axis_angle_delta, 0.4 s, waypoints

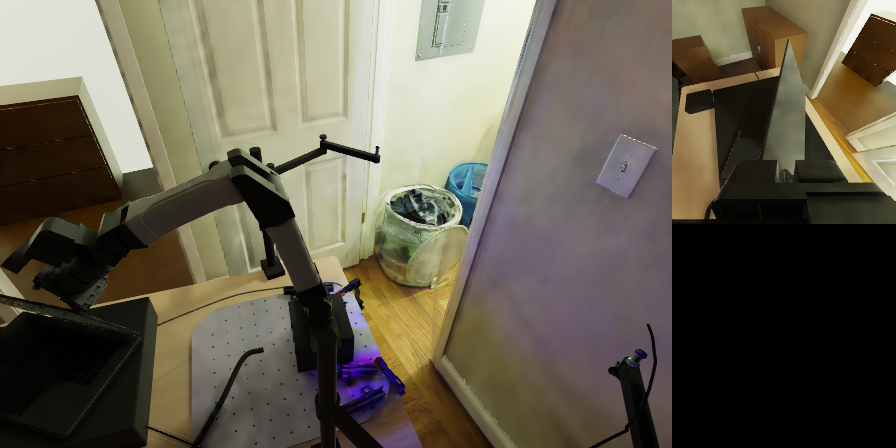R -480 6 184, -72 26 -65, 31 95 4, 0. Camera -86 -562 771, 17 76 -62, 98 -22 0

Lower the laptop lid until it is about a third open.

position: -3.6 -6.1 -3.0; rotation: -0.25 0.86 -0.45 3.4
